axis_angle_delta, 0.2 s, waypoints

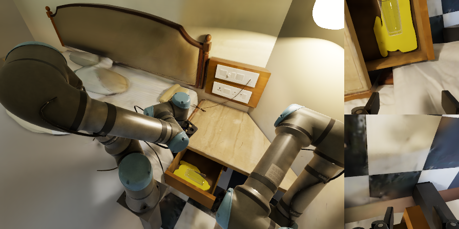R 215 -53 0, -33 53 -78, -94 -16 29, 54. L 296 242 327, 2 9 -100, -98 21 0, 81. Camera -206 -9 1044, 65 35 -68, 47 -88 0

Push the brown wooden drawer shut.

right position: 1.7 0.0 0.1; rotation: 0.01 -0.84 -0.54 2.7; gripper: 5.3
left position: 0.0 0.0 0.0; rotation: 0.40 0.10 -0.91 0.1; gripper: 8.1
